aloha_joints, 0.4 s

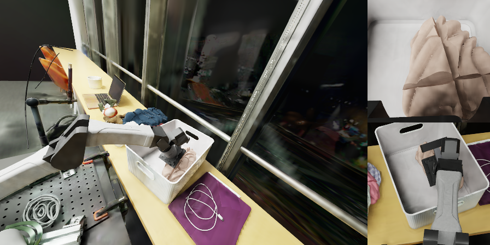R joints -7 151 138 -43 -18 -24, 603 -40 44, 56 24 -79, 38 -93 -1, 44. Camera 300 -398 566, 59 65 -49, 80 -56 21
[-0.125, 2.630, 2.408, -0.759, -0.313, -0.412, 0.60]

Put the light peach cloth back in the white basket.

[-0.125, 2.631, 2.377, -0.732, -0.313, -0.411, 0.76]
